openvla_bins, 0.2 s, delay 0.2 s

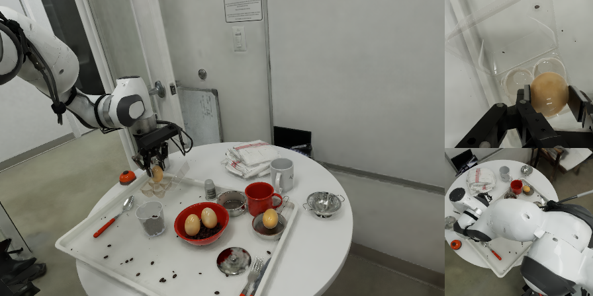R -237 83 1003, 14 87 48, -70 43 -57, 42. Camera 620, -13 -88 -46

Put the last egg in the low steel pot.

149 122 114 128 128 128 5
